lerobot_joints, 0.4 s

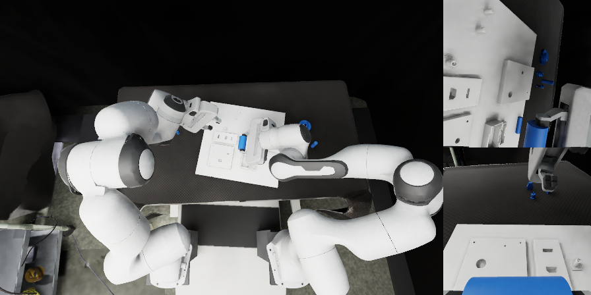R joints -71 62 64 -150 -51 173 -5, 424 -62 131, 12 73 -67, 99 -16 0, 60. L joints 24 26 -30 -125 -57 121 85, 499 65 161, -17 -84 -52, 7 -53 84, 58. Camera 48 29 1173, 32 0 -95, 0 -100 0
{"right_j1.pos": -71.3, "right_j2.pos": 61.6, "right_j3.pos": 63.8, "right_j4.pos": -149.6, "right_j5.pos": -50.7, "right_j6.pos": 172.5, "right_j7.pos": -5.4, "right_grip.pos": 76, "left_j1.pos": 23.6, "left_j2.pos": 26.3, "left_j3.pos": -29.6, "left_j4.pos": -125.1, "left_j5.pos": -57.0, "left_j6.pos": 121.5, "left_j7.pos": 85.2, "left_grip.pos": 75}

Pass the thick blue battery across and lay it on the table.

{"right_j1.pos": -70.7, "right_j2.pos": 79.2, "right_j3.pos": 66.2, "right_j4.pos": -144.0, "right_j5.pos": -49.3, "right_j6.pos": 170.8, "right_j7.pos": -12.4, "right_grip.pos": 24, "left_j1.pos": 25.6, "left_j2.pos": 19.8, "left_j3.pos": -34.6, "left_j4.pos": -133.6, "left_j5.pos": -67.9, "left_j6.pos": 122.5, "left_j7.pos": 98.4, "left_grip.pos": 75}
